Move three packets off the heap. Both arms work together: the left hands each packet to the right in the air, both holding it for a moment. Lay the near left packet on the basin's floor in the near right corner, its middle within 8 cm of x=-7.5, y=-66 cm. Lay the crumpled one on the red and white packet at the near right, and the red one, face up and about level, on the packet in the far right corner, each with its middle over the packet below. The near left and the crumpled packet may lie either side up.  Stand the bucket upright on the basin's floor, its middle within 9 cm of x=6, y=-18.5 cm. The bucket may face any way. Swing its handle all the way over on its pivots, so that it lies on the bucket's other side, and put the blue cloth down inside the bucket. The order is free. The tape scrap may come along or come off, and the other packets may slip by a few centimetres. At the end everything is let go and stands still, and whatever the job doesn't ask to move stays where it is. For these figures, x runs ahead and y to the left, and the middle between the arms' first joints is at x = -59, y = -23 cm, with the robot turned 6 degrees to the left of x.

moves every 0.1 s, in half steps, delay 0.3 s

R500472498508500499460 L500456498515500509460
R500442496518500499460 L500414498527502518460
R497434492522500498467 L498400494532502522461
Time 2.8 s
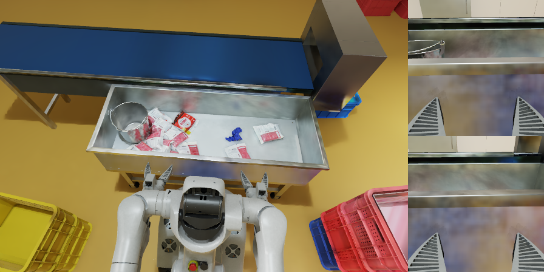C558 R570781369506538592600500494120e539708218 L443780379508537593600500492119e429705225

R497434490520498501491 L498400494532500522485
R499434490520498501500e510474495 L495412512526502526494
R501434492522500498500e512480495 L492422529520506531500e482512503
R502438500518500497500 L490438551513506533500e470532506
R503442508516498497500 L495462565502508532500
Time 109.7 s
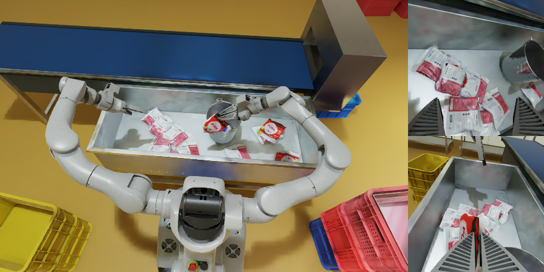C558 R523737426422561510504489599007e622694340 L413746441554579528584453471119e388656343

R539524487482514495495
R537524485482514497495
R549534480474522496495
R555542482470526496495
R551542486470526498495
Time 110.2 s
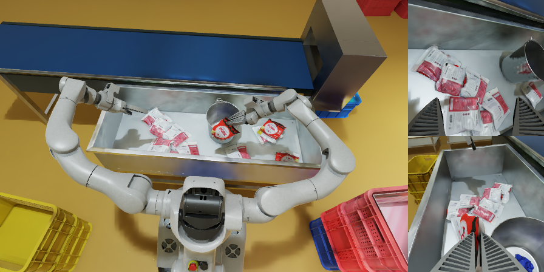C558 R534743423426566510519507598007e623694336 L413746441554579528584453471119e388656343

R549546488470528498495
R547546488472528498495
R543548489472528500495
R539548489472530502495
R537552489470530502495
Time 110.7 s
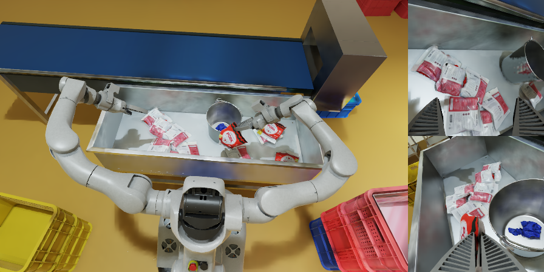C558 R546752420429570509541530586007e625695333 L413746441554579528583453471119e388656343

R535554489470528502495
R531556492472528502495
R529556492472530502495
R519538491482518501495
R515534491484514501495
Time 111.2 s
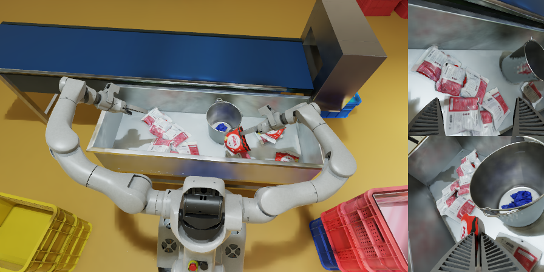C558 R556763419431571511560549563006e625697332 L413746441554579528583453471119e388656343

R514534493482518503495
R517538491482518501495
R511524491490508501495
R507520491492506501495
R508520493490510501495
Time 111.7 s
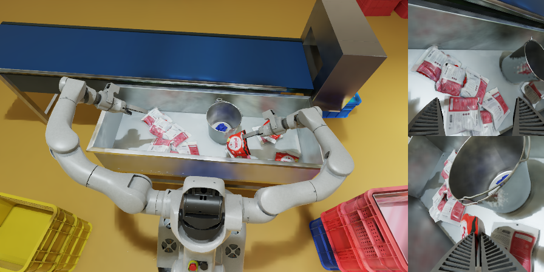C558 R561772419432572513569558543006e625699333 L413746441554579528583453471119e388656343

R508522493490510501495
R505520492490506503495
R503516492492506503495
R503514492492506501495
R505514492494504500495e500488502
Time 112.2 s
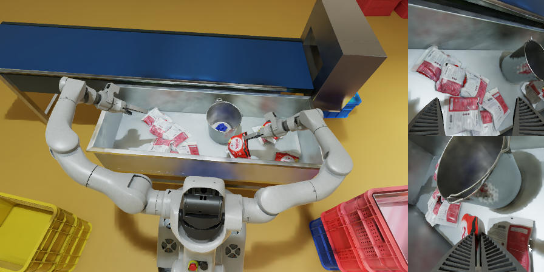C558 R563776419432572514572561533006e624700333 L413746441554579528583453471119e388656343

R504514494494504502495e500488500
R501494508500504502495
R498496504
R500504496
R498502496
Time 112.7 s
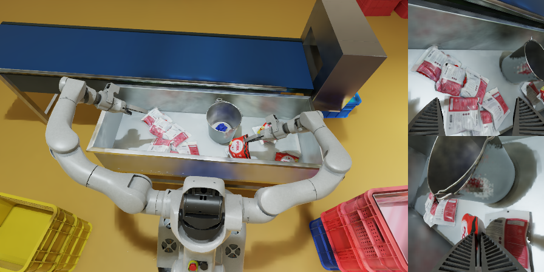C558 R564779418432573513573563526006e624700333 L413746441554579528583453471119e388656343

R498502496
R498502496
R498502496
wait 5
R504508502488512501508
R510516505478526504500
R518528503474530502500
R518530501474528500500
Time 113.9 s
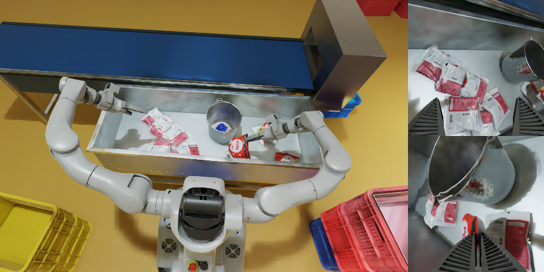C558 R564779419432572514573564524006e624699334 L413746441554579528583453471119e388656343

R516528501474528500500
R516526503474528502500
R506546502484516499500e493500515
R494566500494504498500e493508515
R488548507
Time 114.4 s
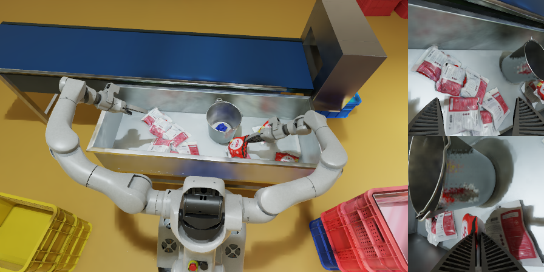C558 R567784421433573516572569489006e623701336 L413746441554579528583453471119e388656343

R506538498
R523534490
R529534492
R528536496
R522536496
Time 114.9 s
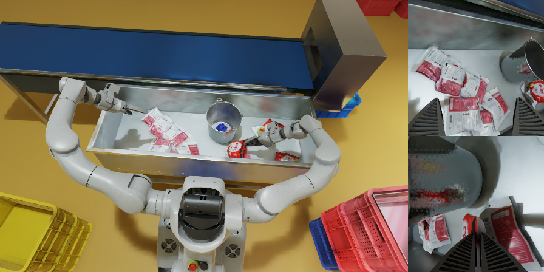C558 R567796420434573515571568483006e622703339 L413746441554579528583453471119e388656343

R518534497
R514526497
R512524497
R510522497
R510522497
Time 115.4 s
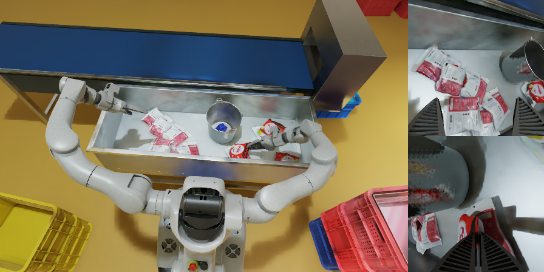C558 R572803419433573515571569482006e621706340 L413746441554579528583453471119e388656343

R510520497
R510516497
R510514495
R510516495e498494504
R510518495e498494506
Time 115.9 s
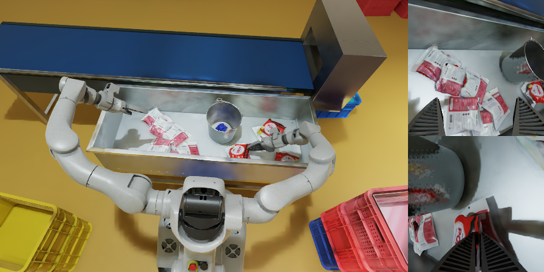C558 R573806419433572516570569482006e620708340 L413746441554579528583453471119e388656343

R508512501
R508510499
R508510497
R508510495
R508508495
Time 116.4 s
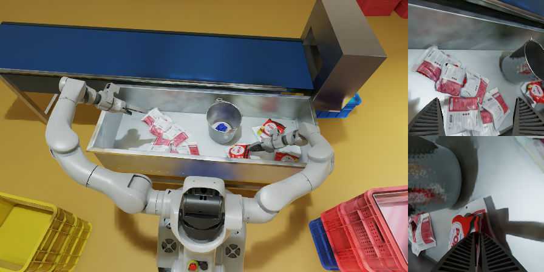C558 R573808419433573515570569482007e620707341 L413746441554579528583453471119e388656343

R508508495
R508508495
R506508498
R504504498
R504502498
R502502498500498498514
R500500498500498498511
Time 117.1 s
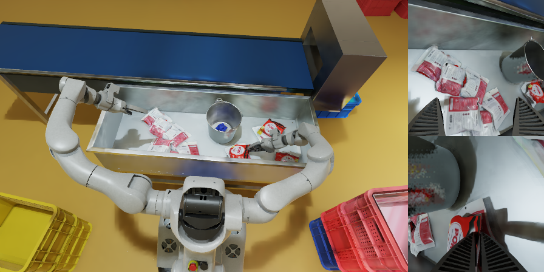C558 R573809419433573515571568483007e620708341 L413746441554579528583453471119e388656343

R500492500500500500519
R502486500500500502514
R516486497500500502508
R530488494
R528452496500502500520
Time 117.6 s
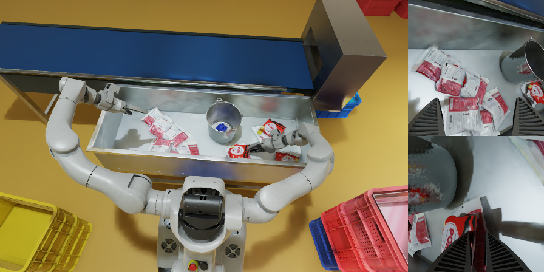C558 R575810419435574515572567483026e620707341 L413746441554579528583453471119e388656343

R520416497500502498520
R494398506499500486511
R473398512496500478500
R461392513496498474500
R461392513496498470500
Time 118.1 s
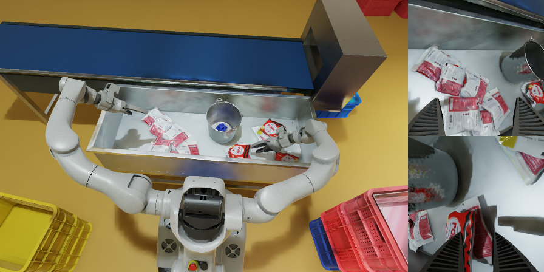C558 R581801417438577514575564482049e621702339 L413746441554579528583453471119e388656343

R473426512499496482500
R487460517504496494500
R494488504
R492492503
R492492503
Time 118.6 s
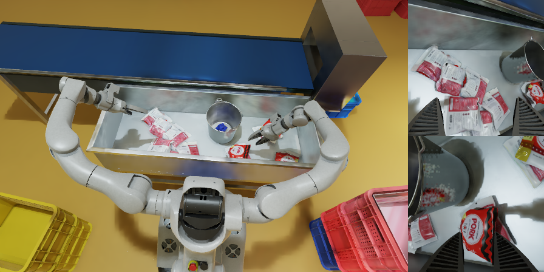C558 R575782418454588510586547479050e622687338 L413746441554579528583453471119e388656343

R492492503
R492494503
R496496500
R496496500
R496496500
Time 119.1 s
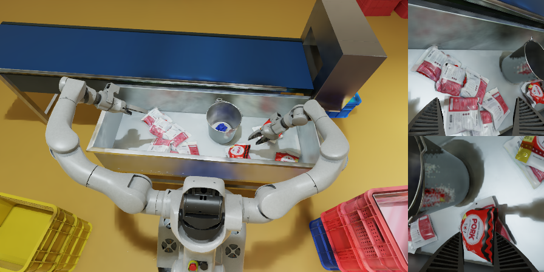C558 R575781419454588510586547480050e621687339 L413746441554579528583453471119e388656343

hold
hold
hold
hold
hold
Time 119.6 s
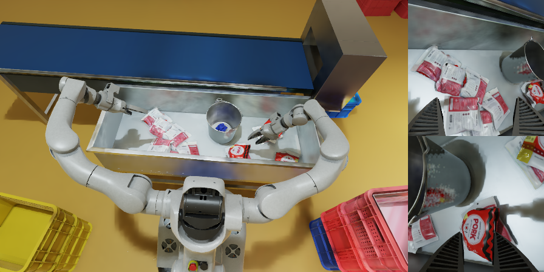C558 R574781419454588510586547480050e621687339 L413746441554579528583453471119e388656343

hold
hold
hold
hold
hold
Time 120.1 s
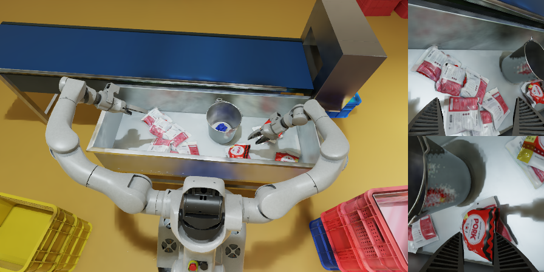C558 R574781419454588510586547480050e621687339 L413746441554579528583453471119e388656343

hold
hold
hold
hold
hold
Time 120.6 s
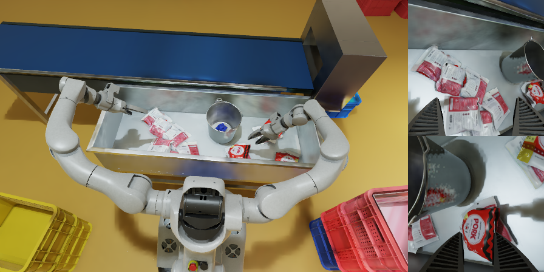C558 R574781419454588510586547480050e621687339 L413746441554579528583453471119e388656343

done
